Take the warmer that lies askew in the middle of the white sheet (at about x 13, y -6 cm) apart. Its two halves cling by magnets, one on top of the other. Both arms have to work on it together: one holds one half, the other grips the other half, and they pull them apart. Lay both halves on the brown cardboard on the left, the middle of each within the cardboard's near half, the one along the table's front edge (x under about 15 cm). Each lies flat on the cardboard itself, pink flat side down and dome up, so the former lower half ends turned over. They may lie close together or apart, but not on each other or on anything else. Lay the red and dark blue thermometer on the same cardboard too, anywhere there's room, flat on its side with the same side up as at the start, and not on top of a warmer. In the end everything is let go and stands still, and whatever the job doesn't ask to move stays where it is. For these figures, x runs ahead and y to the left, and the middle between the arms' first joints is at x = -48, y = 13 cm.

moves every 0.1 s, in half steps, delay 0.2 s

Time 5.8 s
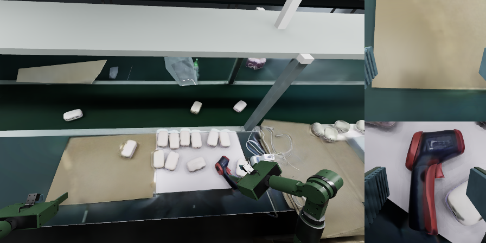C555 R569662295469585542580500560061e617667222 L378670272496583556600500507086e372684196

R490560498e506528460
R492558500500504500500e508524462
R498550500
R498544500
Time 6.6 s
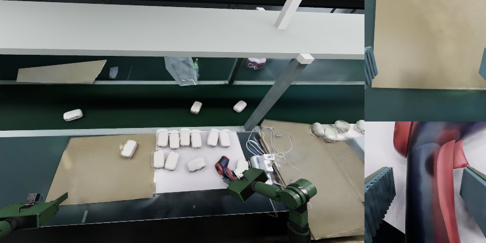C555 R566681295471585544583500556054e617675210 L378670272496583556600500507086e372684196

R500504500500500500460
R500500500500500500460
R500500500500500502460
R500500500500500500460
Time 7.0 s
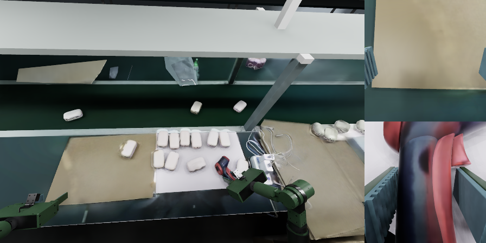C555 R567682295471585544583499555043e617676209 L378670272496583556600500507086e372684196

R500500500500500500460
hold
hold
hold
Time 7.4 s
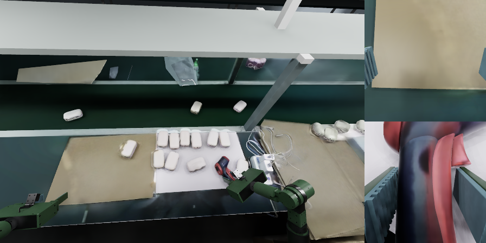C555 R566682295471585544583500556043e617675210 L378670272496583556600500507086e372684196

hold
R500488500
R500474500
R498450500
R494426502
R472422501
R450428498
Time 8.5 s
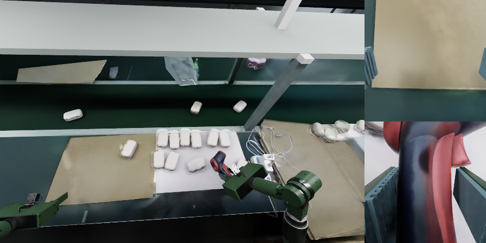C555 R554664294470585543582499557043e608667225 L378670272496583556600500507086e372684196

R370498490500478500490e434488531
R368500490500476502490e435486527
R370498490500474502490
R370498490500474500490
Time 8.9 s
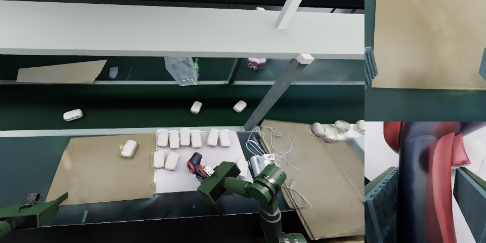C555 R527663292465586538573500569043e593665233 L378670272496583556600500507086e372684196

R370500490502474500490
R370500490502474500490
R370500490500474500490e402484505
R370498490500476500490e398482501
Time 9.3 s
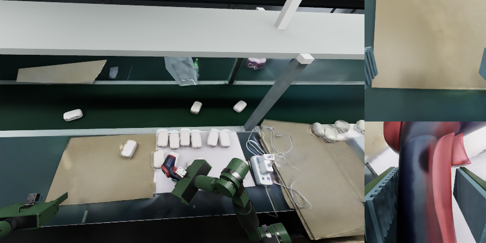C555 R500663290458585531558500581043e577662237 L378670272496583556600500507086e372684196

R366498488500476502490
R368498488500474502490
R370504488500478500490
R372510488500482500490e405470485
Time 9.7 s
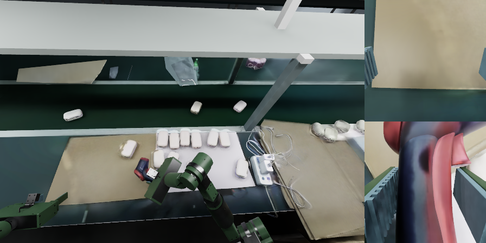C555 R470664288452585521540500592043e555657238 L378670272496583556600500507086e372684196

R378522488500488500490e407478476
R374530488
R390538489
R402542489
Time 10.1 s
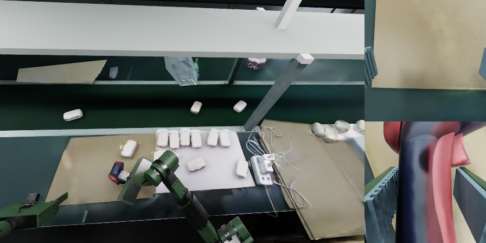C555 R447668287451585517532500595043e540652235 L378670272496583556600500507086e372684196

R436544493
R464542496
R484536497
R496528498
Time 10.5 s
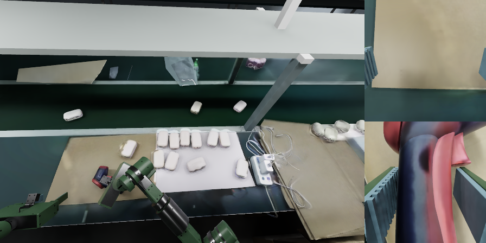C555 R430677285451585517532500595043e529648231 L378670272496583556600500507086e372684196

R498518500
R500508500
R500502500500500502536
R500500500500500502536
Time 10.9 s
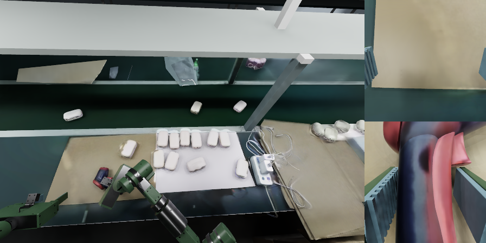C555 R428682285451585517532500595043e529650230 L378670272496583556600500507086e372684196

R500502500500500500528
R500500500500500500508
hold
hold
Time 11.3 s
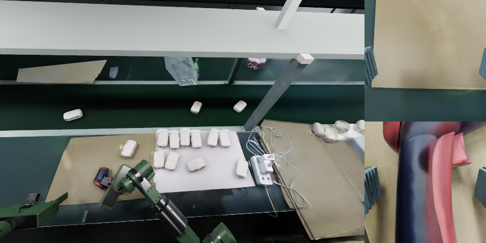C555 R428682285450585517532500595078e529650230 L378670272496583556600500507086e372684196

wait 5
R502490502
R504480502
R512460503
R522444503
R546440508502498500500
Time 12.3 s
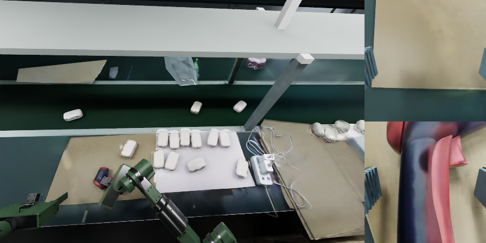C555 R429679285450585516531500595078e530649231 L378670272496583556600500507086e372684196

R567442513
R593462518504494496500
R609476519508490492500
R619492520510486490500
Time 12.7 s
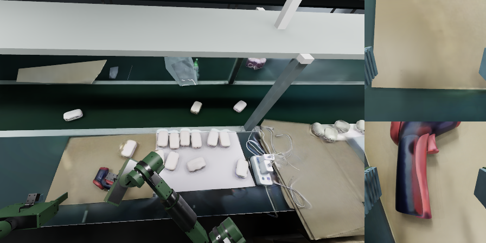C555 R440667287450585516529499596078e536649235 L378670272496583556600500507086e372684196

R619502520513480489500
R623508522515480489500e568530503
R621506522515480489500e564532497
R623508520515480489500
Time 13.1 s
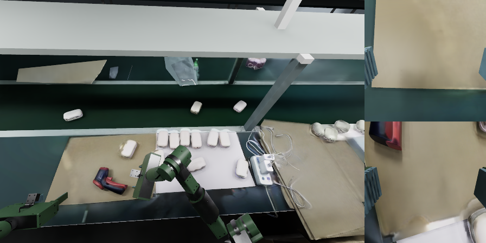C555 R465665291454587518516488598078e551652240 L378670272496583556600500507086e372684196

R623508520515480489500
R623508520515480489500
R623506520515480489500e578516496
R623506520515480487500e576514492
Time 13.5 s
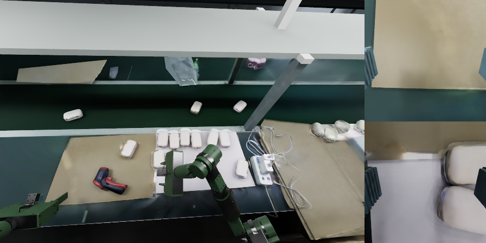C555 R490666294458589521498477597078e567657240 L378670272496583556600500507086e372684196

R621506520515480487500
R613506519513482489500
R605506517512484491500
R574504512508490494500
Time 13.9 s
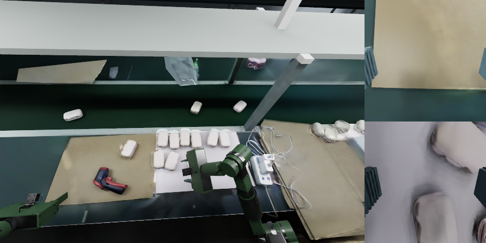C555 R515667299463590524480467592078e584659239 L378670272496583556600500507086e372684196

R546504508504494496500
R520500503e504506494
R508500500e494506496
hold
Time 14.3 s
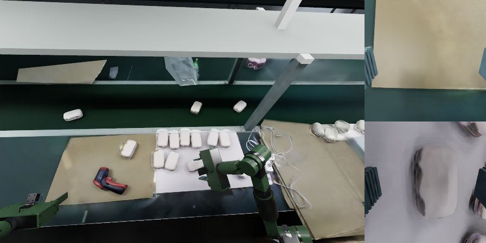C555 R529668301465590526472463589078e595660238 L378670272496583556600500507086e372684196

hold
hold
R498502506494500498500
R498506510488498495500
R495508520476496491500
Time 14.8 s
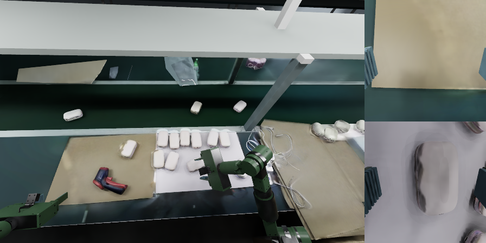C555 R529669301465590525471464589078e594659238 L378670272496583556600500507086e372684196

R495514530465496488500
R492514532465494488500
R493518528467494488500
R493524520476498491500
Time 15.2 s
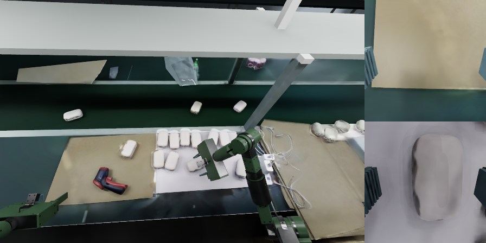C555 R529672305471596505467485593078e588651245 L378670272496583556600500507086e372684196

R496528510488498495500
R498528504e480508497
R500526502e484516491
R498516500
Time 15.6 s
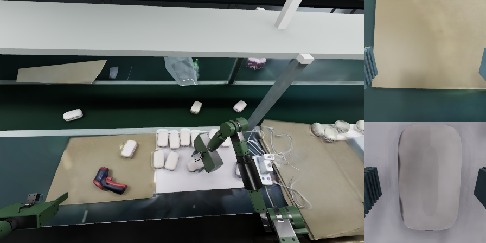C555 R528676309476597491464500593078e581643250 L378670272496583556600500507086e372684196

R500508500
R500504500500500500460
R500500500500500500460
R500500500500500500460
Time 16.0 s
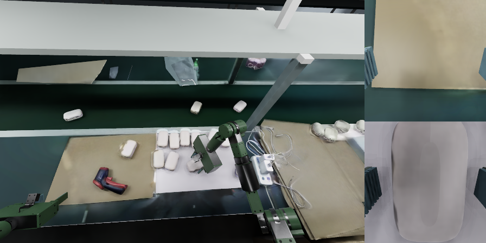C555 R528679309476597491464500593070e580645249 L378670272496583556600500507086e372684196

R500500500500500500460
R500502500500500500460
R500500500500500500460
hold
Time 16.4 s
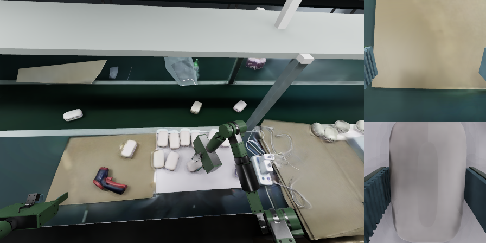C555 R528680309476597491464500593057e580645249 L378670272496583556600500507086e372684196

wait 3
R500492500 L508496502504506496500
R500484500 L516490505506512494500
R498470498 L536478508515524487500
R496454500500502502490 L551468512521534481500
R476448493497504512490 L559462513525540477500e489510471
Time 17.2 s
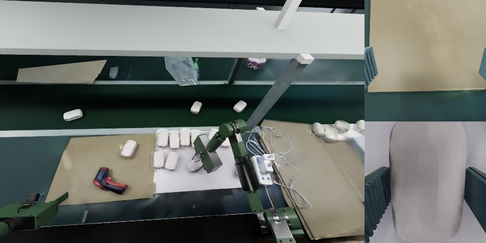C555 R528678309476597490464501593057e579644250 L381668273503580560600496500086e372685195

R459450486495504522490 L561460513527544475500e489510469
R435456477492506536490 L562462511527544477500
R415460472492510546490e467540476 L563460513527544475500
R407468468490510550490e460552466 L567464513525544475500
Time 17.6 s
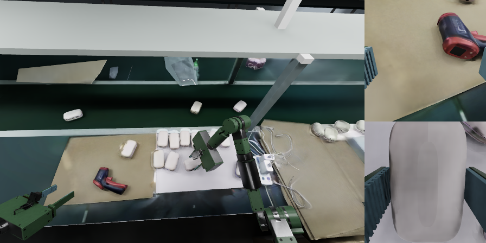C555 R522667307464593489467499594057e577643250 L394659276536564568593483467086e371687190

R402466463489510554490 L569470513525544475500
R406468465490510552490 L571478513527544475500
R404470465488510551490 L575484514527546473500
R402466463487510553490 L577486514525546473500
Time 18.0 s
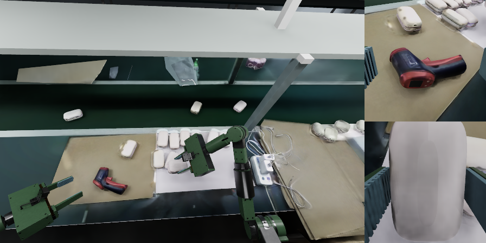C555 R502659300432572487476494597057e569653243 L409652279568541560572478434086e373688187

R404466463489510554490 L577486514525544473500
R404466463487510553490 L577484514527544473495
R406466465488510551490 L575484514527544475495
R411466468490510548490 L571486513523542477500
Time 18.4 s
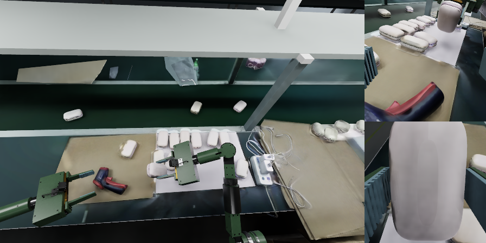C555 R481652293409539489486495599057e558665231 L425650282591516538541483410085e377687190

R421470468490508544490 L566486511521540479500
R445480477492506532490 L548488508517528485500
R467490486495504518490 L528490505510516490500
R484494493498502508490e502508490 L514494501506508494500
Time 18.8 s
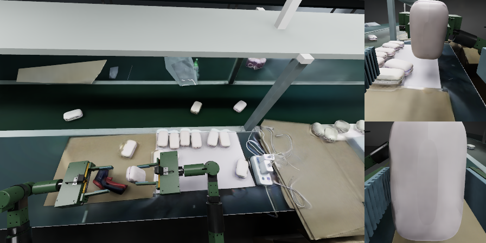C555 R463646286400507493493499600057e544673216 L440647285599496511511496401082e382683201

R494498498e512506501 L504498500
hold
hold
hold
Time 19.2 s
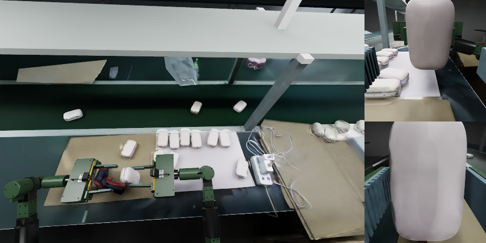C555 R460645285400501495495500600057e542674212 L442647285600492505505499400082e384681205

L508498500
L516496501
L532494500
L546490498
L548490498
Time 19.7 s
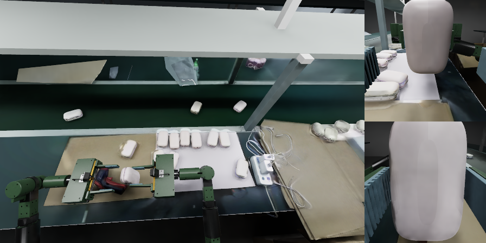C555 R460644285400501495495500600057e542674212 L445646285600491504504500400082e386681205

L542492500
L534496502
L528498501
L518498501
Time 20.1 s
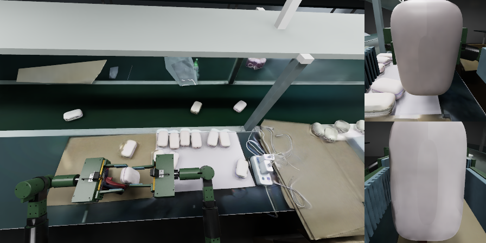C555 R460644285400501495495500600057e542674212 L454644285600491504504500400082e391681205

L512498501
L506500500498502500460
L502500500498502500460
L500502500500500500460
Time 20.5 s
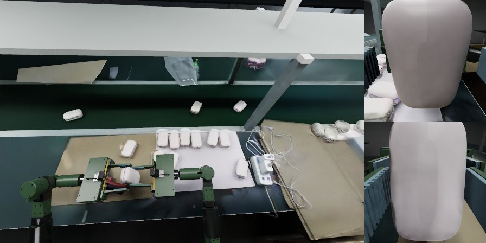C555 R460644285400501495495500600057e542674212 L458644285600491504504499400067e394681205

L500502500500500500460
L500500500500500500460
L500500500500500500460
hold
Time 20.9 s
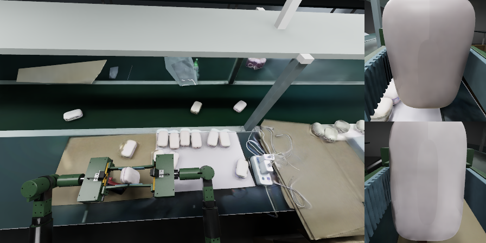C555 R460644285400501495495500600057e542674212 L458644285600491504504499400057e394681206

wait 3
R504498500 L496500500
R508498500 L492502500
R520496501 L480506499
R532492502 L468508498
R532492502e534508510 L468508498
R526492501e534508510 L474508499
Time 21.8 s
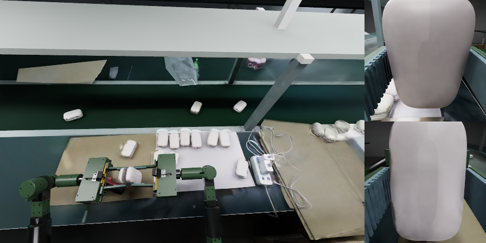C555 R464643285400501495495500600057e545675213 L454645285600492504504499400057e392681205

R514498501 L486504499
R504500500
hold
hold
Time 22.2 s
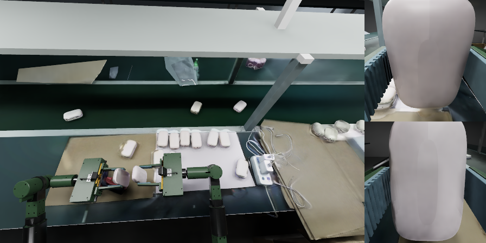C555 R467642286400500495495500600057e548676214 L451646285600492504504499400057e389681205

R498504500498502496490 L492502500500500506490
R498506502496504492490 L484506501499498514490
R496514502495508482490 L468512502499498530490
R494522504491514474490 L454516504496500542490
R492528504490518467490 L440520505496498550490
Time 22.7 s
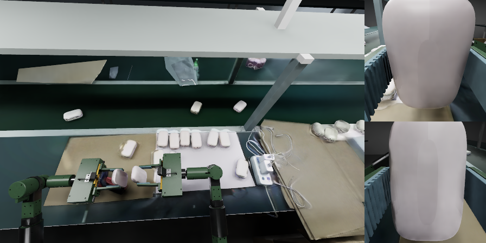C555 R467644286400506497497502600057e549676214 L448647285600500504504498400057e386680206

R492530504488520461490e519498513 L434522505497498554490
R492532504488520459490e517492523 L434522505497498556490
R492532506490520459490 L434520505497498558490
R490532504488520459490 L432520505497498556490
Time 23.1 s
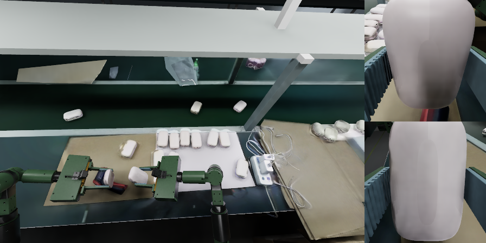C555 R465650286405531509513511599057e551676216 L436652285593536504506497400057e371672214

R492530504488520459490 L432520507495498556490
R492528504488520459490 L432520507495498556490
R490528504488520459490 L432518507497498556490
R492530504488520459490 L432518505495498556490
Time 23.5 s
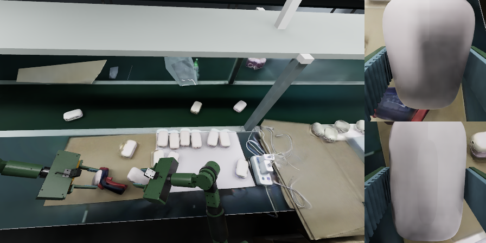C555 R464657287422560518532514594057e549671222 L422657286570571503508496400057e359660222

R490528502488520459490e476446543 L430518505495498556490
R490528504486520459490e472442543 L432516505497498556490e461428528
R492528506488520459490 L432516505495498556490e461424526
R494528502490518461490 L432516505495498554490
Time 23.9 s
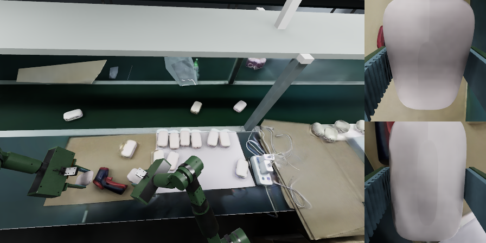C555 R462664288447582521550511586057e543661229 L407661286535594501510497401057e354647230

R492528500488516463490 L432518505497498554490
R494532502491514474490 L442528505498498544490e483454513
R494536502495510482490 L452536504496498534490e478460507
R496542500496504490490 L462548502497498520490
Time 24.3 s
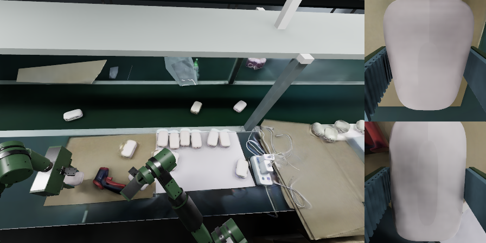C555 R461670288474595518563503578057e535649234 L393666288496600498513499401057e349636234

R498542500 L476560499500500510490
R500540500 L482560497
R500536498 L486554499e483514483
R500526500 L492540500e486506489
